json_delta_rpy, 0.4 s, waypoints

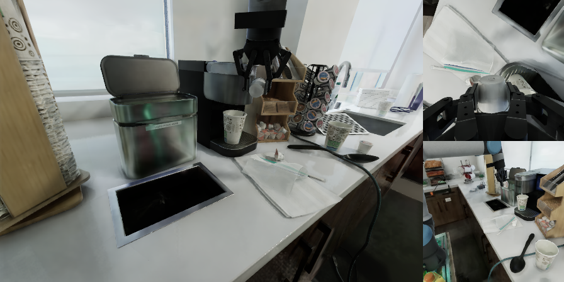R 577 117 273, 10 -17 -98, 85 53 -1, 38. Camera 264 484 324, 73 -53 -42, -57 -82 5

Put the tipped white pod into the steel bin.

{"arm": {"position": {"x": 116.9, "y": 109.8, "z": 15.0}, "rotation": {"roll": 0.9, "pitch": 0.0, "yaw": 30.3}, "grip": 0.00}}
